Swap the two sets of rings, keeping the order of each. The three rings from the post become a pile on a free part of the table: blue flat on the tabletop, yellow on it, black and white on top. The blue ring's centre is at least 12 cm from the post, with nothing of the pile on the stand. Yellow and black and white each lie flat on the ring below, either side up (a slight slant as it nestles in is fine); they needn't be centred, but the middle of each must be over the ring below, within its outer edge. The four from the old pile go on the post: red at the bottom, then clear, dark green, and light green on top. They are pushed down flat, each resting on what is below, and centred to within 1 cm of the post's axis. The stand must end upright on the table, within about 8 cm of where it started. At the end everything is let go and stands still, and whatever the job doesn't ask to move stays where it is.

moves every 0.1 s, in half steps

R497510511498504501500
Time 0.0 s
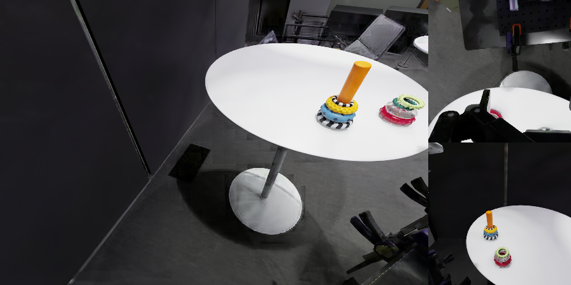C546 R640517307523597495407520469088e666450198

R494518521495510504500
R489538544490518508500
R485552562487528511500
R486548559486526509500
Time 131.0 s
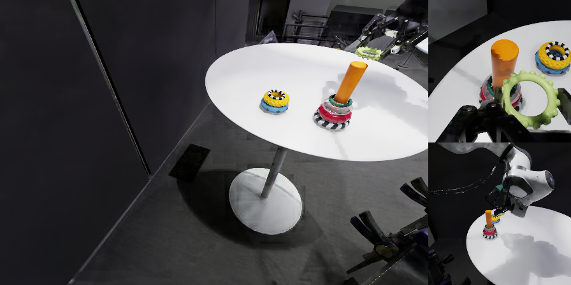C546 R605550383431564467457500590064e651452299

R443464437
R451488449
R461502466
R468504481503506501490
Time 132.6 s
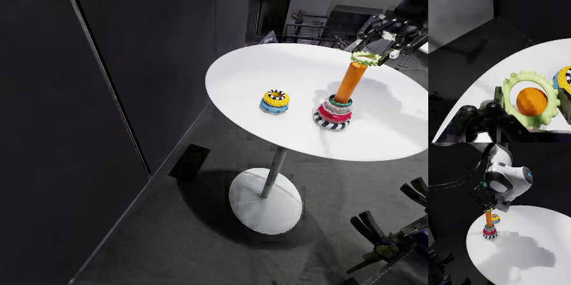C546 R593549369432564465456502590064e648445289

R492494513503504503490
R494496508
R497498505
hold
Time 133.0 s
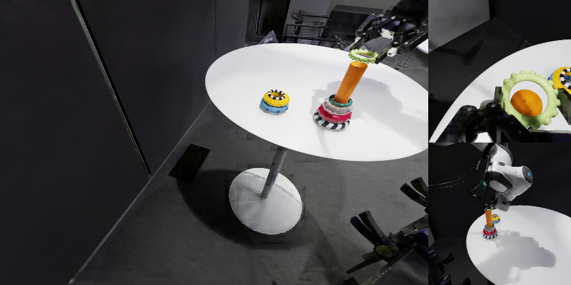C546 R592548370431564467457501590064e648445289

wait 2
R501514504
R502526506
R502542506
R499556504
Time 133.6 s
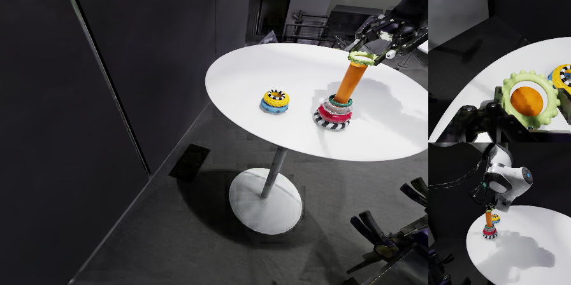C546 R593549370431564467458501591064e648445289

R501578504
R501594504
R502582506
R500578506
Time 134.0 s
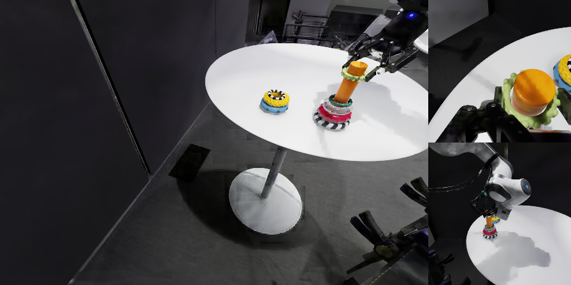C546 R593560370431565467458501591064e647448293

R500570506
R500564506
R500558506
R500548506
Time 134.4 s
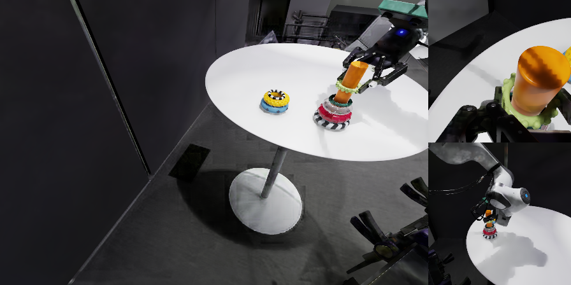C546 R593569370431564467458501591064e647451298

R497542505
R497534505
R497532505
R499530504
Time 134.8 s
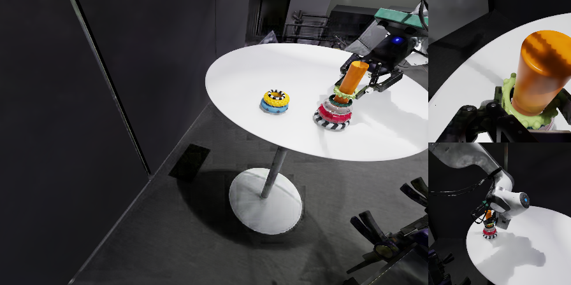C546 R594573370431564467458501591064e647453300

R499530503
R499530503
R499526503
R497522503
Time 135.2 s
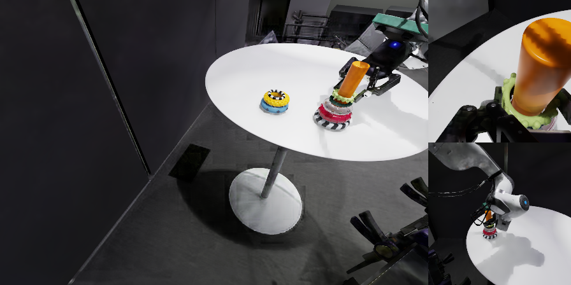C546 R594576369431564467458501591064e646454301

R497516503
R497512503
R497512505
R497512505
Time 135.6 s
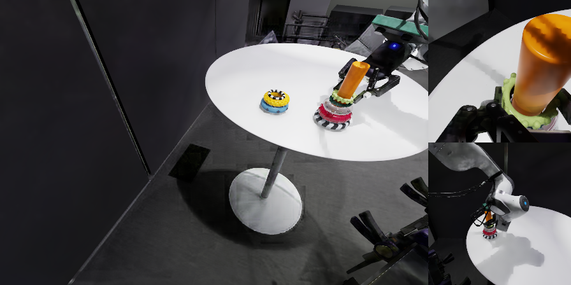C546 R594577369431564467458501591064e646454301

R497510505
R497508505
R497504505
hold
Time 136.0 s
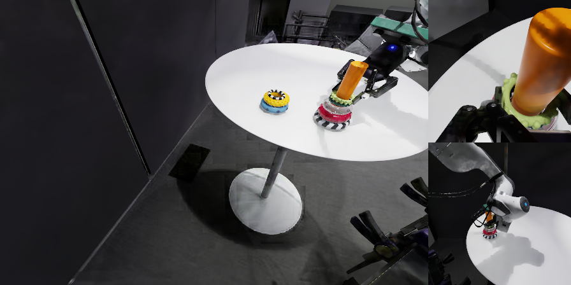C546 R593578370431564467457500590064e646455302

hold
hold
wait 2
R501500497500500500524
R501500497500500500524
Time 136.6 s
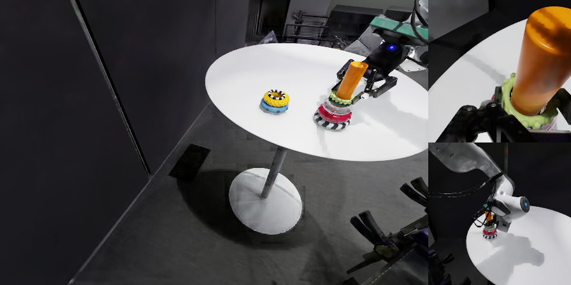C546 R593578370431564467457500590067e646455302

R501500497500500500524
R502500499500500500518
R501494502500500500509
R501492504
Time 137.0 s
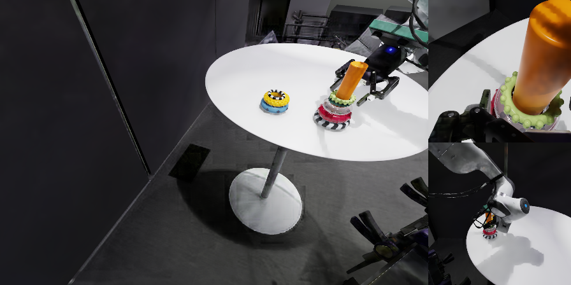C546 R593579370431564466457501590088e646456303

R501490502
R502492499
R501494497
R501494496
R501494496
R501494496
R520486504
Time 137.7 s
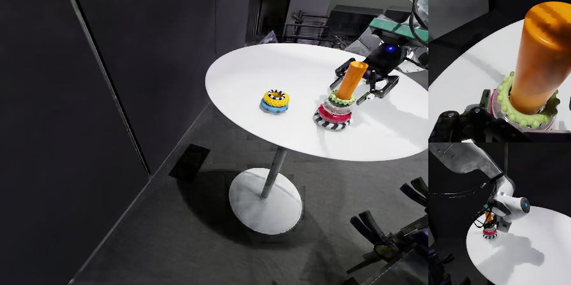C546 R593578370431564467457500590088e646456303

R538476513
R556468522
R563468525
R561472524
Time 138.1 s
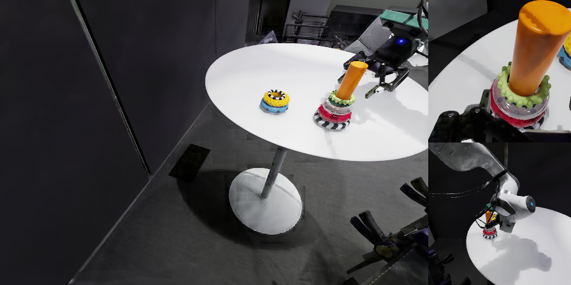C546 R600574374430563468458499591088e649455302

R551478519
R535484511
R528488508
R523492507
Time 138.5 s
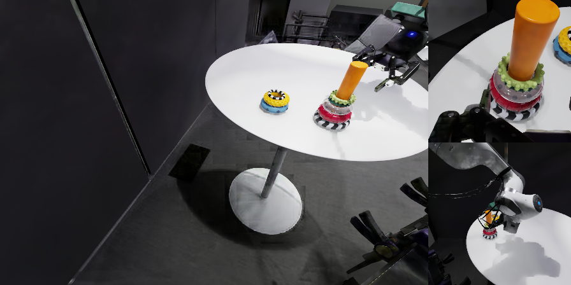C546 R606571376429563468458499591088e651455302

R523494505
R523494505
R523494505
R522494508
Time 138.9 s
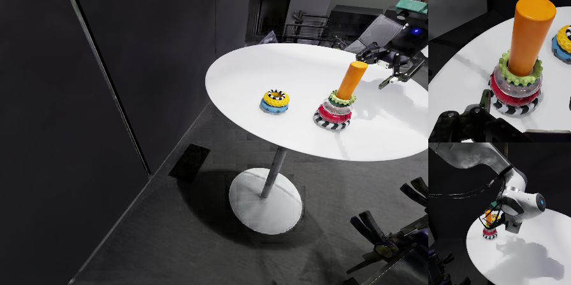C546 R608570377430563468457498590088e652455302

R519496506
R514500504
R511502501
R508504499
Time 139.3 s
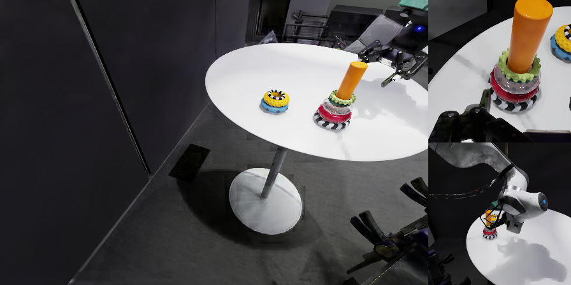C546 R610568378429563468457498590088e652455302

R506506500
R506506500
R506506498
R504506501
R503506501
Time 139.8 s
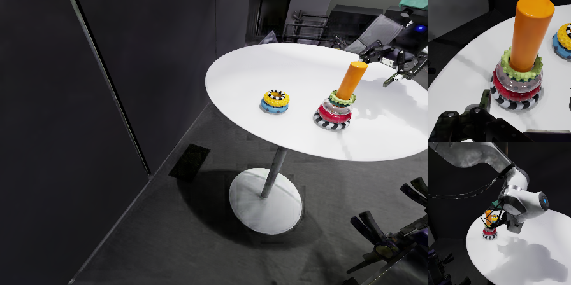C546 R610568378430564467457500590088e653455302

R499506503
R496506501
R496504501
hold
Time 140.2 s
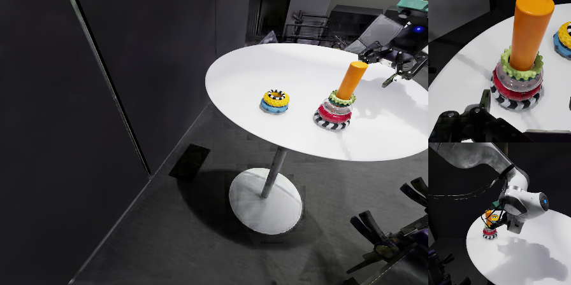C546 R610569378431564466457501590088e652456303

hold
hold
hold
hold
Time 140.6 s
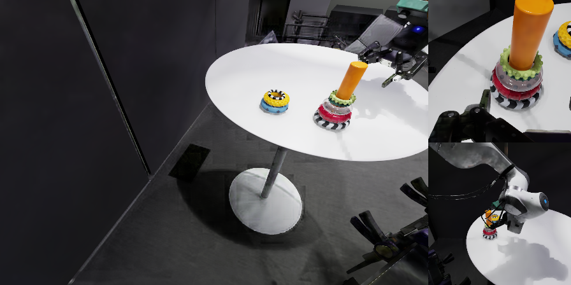C546 R610569378431564466457501590088e652456303

hold
hold
hold
hold
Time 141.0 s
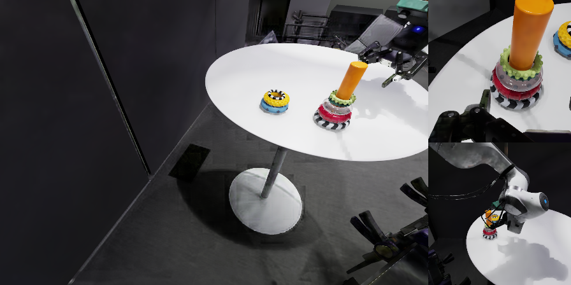C546 R610569378431564466457501590088e652456303

hold
hold
hold
hold
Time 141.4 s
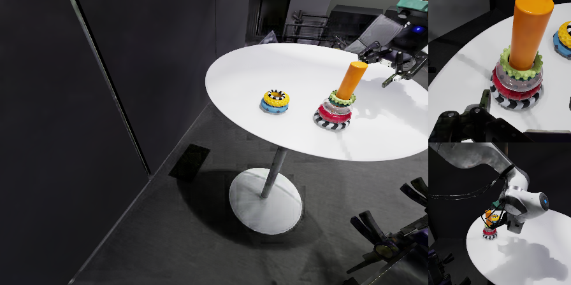C546 R610569378431564466457501590088e652456303

done
